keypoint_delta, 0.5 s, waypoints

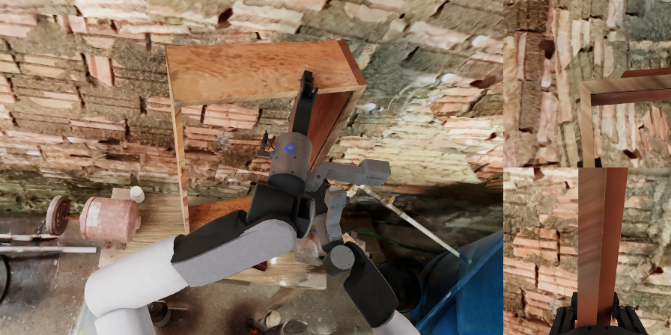R 265 850 472, -23 3 97, 97 -1 23, 39. L 159 470 442, 21 3 98, -4 100 -2, 14. Camera 1179, 11 87 48, 99 -13 0

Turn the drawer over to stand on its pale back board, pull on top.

R500492500541494510465496492 L500491495503480501502508499
